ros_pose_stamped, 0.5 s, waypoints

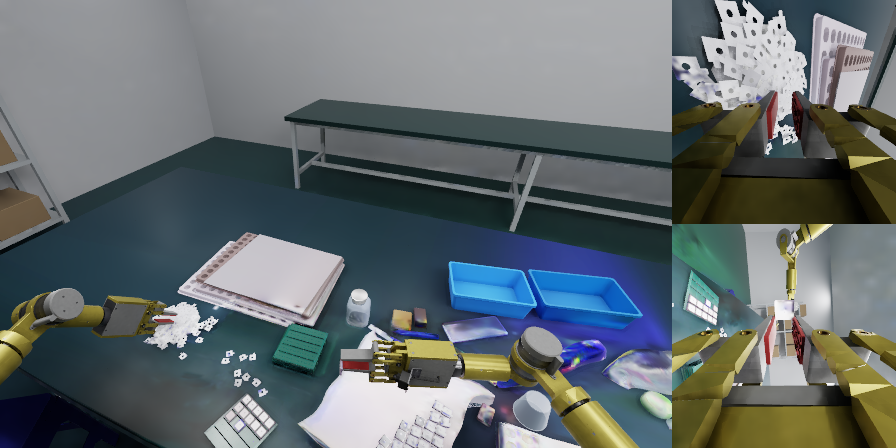R 431 -23 242, 2 100 6, 5 -6 100, 19. L 699 497 53, 61 -31 -73, 65 -34 68, 16. Base. Camera 55 2 809, 83 0 -55, 0 -100 0
right_pose: {position: {x: 0.4311, y: -0.0235, z: 0.2419}, orientation: {x: -0.026, y: -0.687, z: -0.727, w: 0.011}}
right_gripper: {position: 0.0186}
left_pose: {position: {x: 0.6991, y: 0.4965, z: 0.0528}, orientation: {x: 0.796, y: 0.482, z: 0.193, w: 0.311}}
left_gripper: {position: 0.0160}
base: {forward: 0.0000, left: 0.0000, turn_left: 0.000}

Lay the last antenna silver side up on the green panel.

right_pose: {position: {x: 0.4312, y: -0.0237, z: 0.2417}, orientation: {x: -0.027, y: -0.688, z: -0.725, w: 0.009}}
right_gripper: {position: 0.0060}
left_pose: {position: {x: 0.6767, y: 0.4576, z: 0.1067}, orientation: {x: 0.803, y: 0.449, z: 0.177, w: 0.350}}
left_gripper: {position: 0.0344}
base: {forward: 0.0000, left: 0.0001, turn_left: -0.001}
